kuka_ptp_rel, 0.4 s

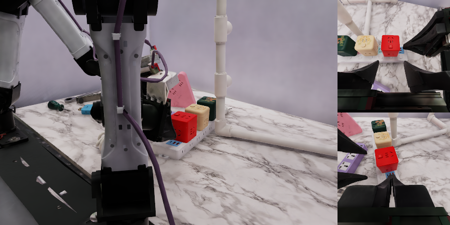R joints 55 85 19 38 51 21, 269 -122 66, 95 2 -31, 3 -100 1, 0. L joints -38 104 48 31 36 13, 305 -40 85, 22 -91 -35, -97 -24 3, 78. Camera -208 -612 369, 65 68 -34, 73 -69 0

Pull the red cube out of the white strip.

L: PTP_REL {A1 -0.45, A2 1.83, A3 0.13, A4 2.17, A5 -0.03, A6 -0.24}
L: GRIP(78.1)
